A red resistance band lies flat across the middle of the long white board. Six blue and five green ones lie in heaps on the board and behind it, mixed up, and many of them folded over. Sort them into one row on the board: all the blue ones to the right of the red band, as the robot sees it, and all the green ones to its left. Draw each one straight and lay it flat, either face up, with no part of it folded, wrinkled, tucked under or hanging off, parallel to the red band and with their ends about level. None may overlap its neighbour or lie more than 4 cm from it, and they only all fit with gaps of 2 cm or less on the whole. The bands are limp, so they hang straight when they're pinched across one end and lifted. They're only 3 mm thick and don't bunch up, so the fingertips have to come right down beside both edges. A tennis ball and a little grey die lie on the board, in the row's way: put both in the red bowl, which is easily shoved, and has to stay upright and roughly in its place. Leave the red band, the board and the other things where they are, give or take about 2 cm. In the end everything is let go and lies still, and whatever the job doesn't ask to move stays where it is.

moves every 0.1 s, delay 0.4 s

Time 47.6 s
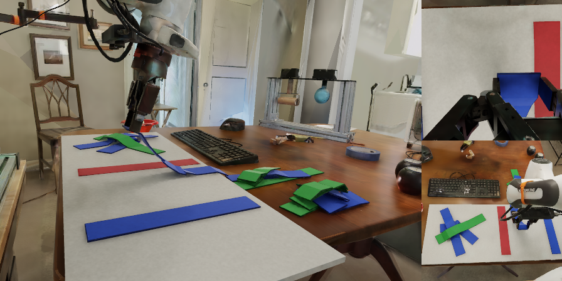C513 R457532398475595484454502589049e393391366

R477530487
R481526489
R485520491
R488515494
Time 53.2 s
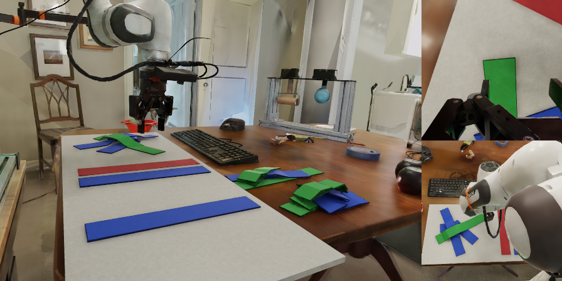C513 R459544451499600499442499419071e400396396

R508519506
R508513506
R508510506
R506509505
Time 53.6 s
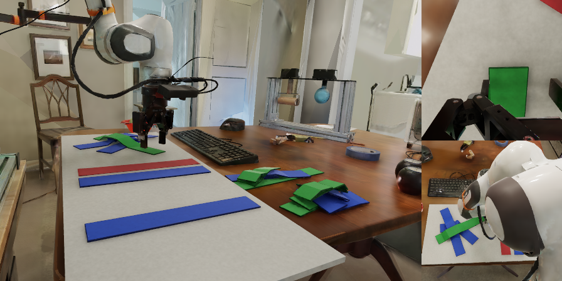C513 R460554452499600500446499416071e404400404

R505509505
R504509504
R503507503
R502504501
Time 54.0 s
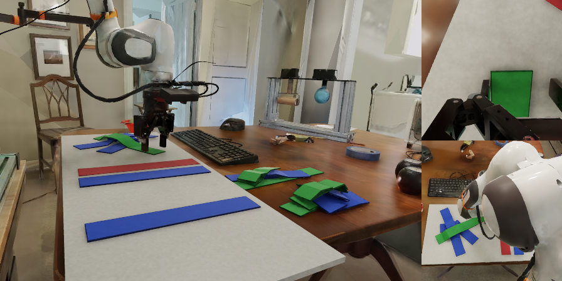C513 R461556453498600500446499416071e406402406

hold
hold
R500498500
R499498500
